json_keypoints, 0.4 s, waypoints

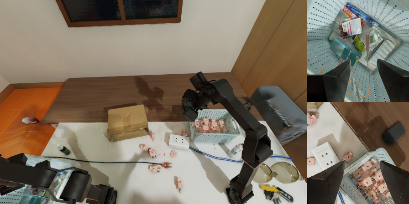R 362 -132 251, 33 14 -93, 74 -65 16, 53. L 43 592 211, 2 20 -98, 45 -88 -17, 40. Camera -74 67 817, 66 1 -75, -2 -100 -3
{"right": {"points": [322.7, -149.1, 362.7, 334.6, -108.0, 244.7, 389.2, -155.5, 256.4]}, "left": {"points": [40.2, 567.6, 328.4, 56.3, 565.6, 205.7, 29.5, 618.3, 216.0]}}

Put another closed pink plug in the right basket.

{"right": {"points": [359.8, -103.6, 249.3, 333.3, -108.1, 126.6, 404.5, -126.7, 134.2]}, "left": {"points": [40.3, 568.0, 328.1, 56.3, 566.0, 205.5, 29.5, 618.4, 215.7]}}
